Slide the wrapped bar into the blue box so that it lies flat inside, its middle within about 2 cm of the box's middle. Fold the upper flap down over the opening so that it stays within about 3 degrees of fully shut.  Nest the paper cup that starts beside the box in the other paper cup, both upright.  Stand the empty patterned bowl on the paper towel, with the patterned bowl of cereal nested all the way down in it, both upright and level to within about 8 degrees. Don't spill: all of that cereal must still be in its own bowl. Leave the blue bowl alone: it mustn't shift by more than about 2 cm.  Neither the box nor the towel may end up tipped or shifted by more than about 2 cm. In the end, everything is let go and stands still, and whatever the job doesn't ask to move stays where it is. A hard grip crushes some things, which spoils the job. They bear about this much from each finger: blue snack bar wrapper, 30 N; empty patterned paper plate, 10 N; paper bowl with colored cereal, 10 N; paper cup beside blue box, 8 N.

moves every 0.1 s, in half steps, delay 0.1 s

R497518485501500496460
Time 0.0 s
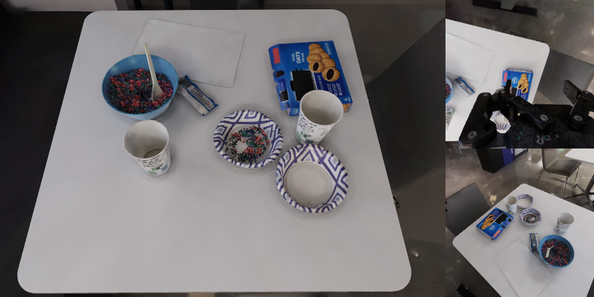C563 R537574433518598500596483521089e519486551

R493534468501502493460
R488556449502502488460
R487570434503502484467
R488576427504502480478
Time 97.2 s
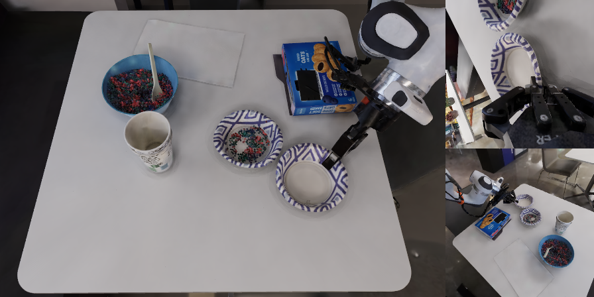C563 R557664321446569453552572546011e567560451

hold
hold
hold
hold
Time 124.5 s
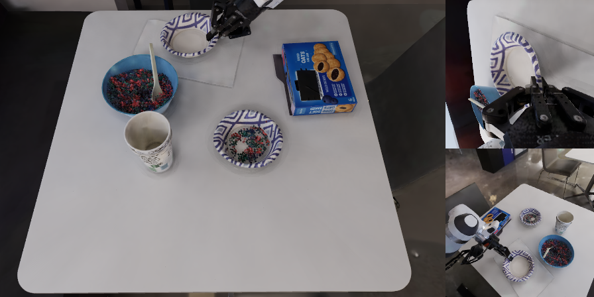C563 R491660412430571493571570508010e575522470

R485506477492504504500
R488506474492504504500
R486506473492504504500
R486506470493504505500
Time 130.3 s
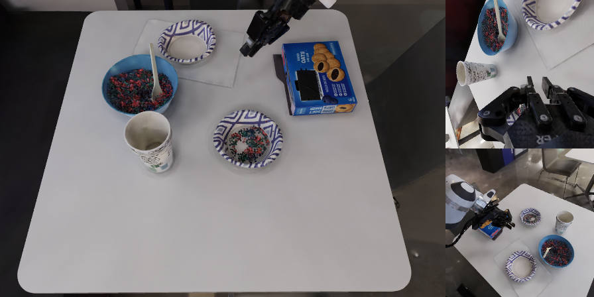C563 R514640379438572469550567555024e568509475

R518512388514444517500
R515518395514444517500
R509520421510458513500
R498532443508460512500
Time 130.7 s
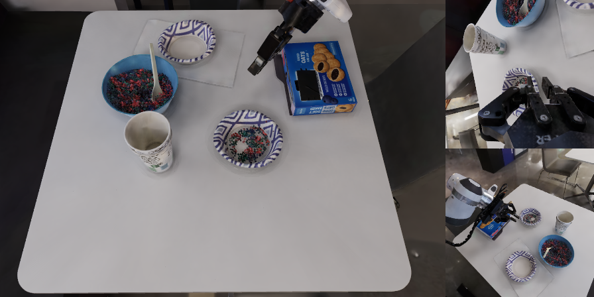C563 R517640366441570459529565570024e569514470

R491542461509462511500
R486546470509464511500
R485538474506474508500
R487534478503480505500
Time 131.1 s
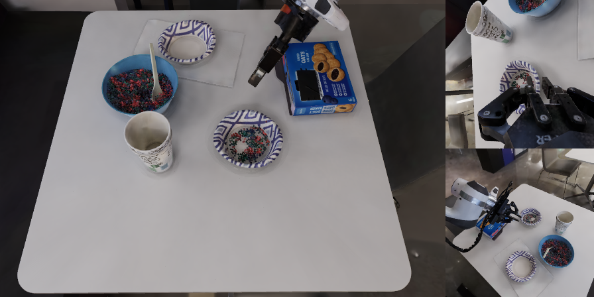C563 R516644362445569453514563577024e571520467

R490530484502484504500
R490528487500486503500
R491526492500488503500
R492526494499488504500
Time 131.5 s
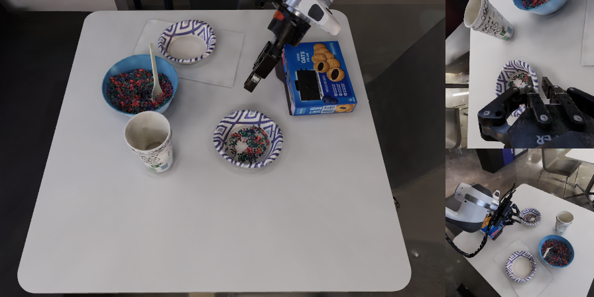C563 R514647361447569451507561579024e573526465

R494526495499488504500e542576496
R495524493500490503500
R498522493500492503500
R499518492e515540494
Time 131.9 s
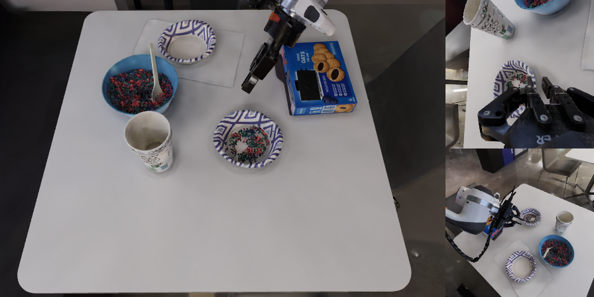C563 R513648362448569449503561579024e577532465

R499514492
R501510493
R501510493
R501510496
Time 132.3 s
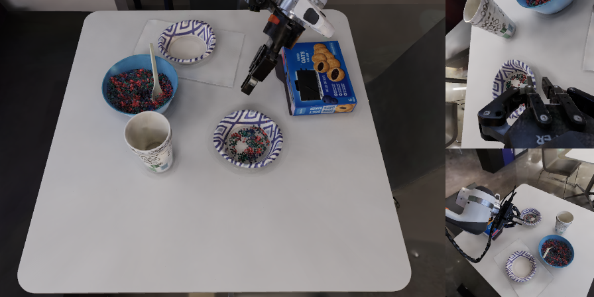C563 R513649361449568448501561579024e579534465

R500508497
R498506499
hold
hold
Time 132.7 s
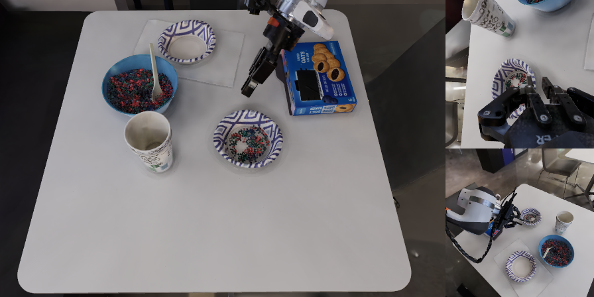C563 R513651361449568448501561579024e579537465

hold
hold
hold
hold
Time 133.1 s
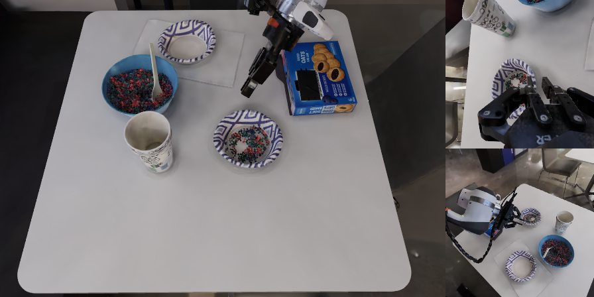C563 R513651360449568448501561579024e580537465

hold
R500502503498500499500
R498504506496500499500
R495516496492500501500
